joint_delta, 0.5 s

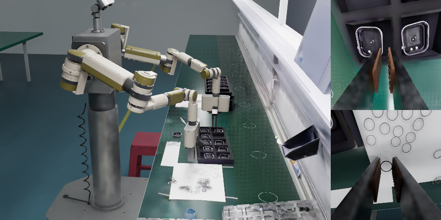R joints -18 59 -94 -106 -82 -106, 473 -240 52, 0 0 -100, -17 -99 0, 16. L joints 14 79 -62 -79 82 42, 585 179 54, 0 0 -100, -100 6 0, 9. Camera 516 -1839 869, -10 93 -34, 99 10 0

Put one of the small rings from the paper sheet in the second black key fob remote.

R527495486522488508495
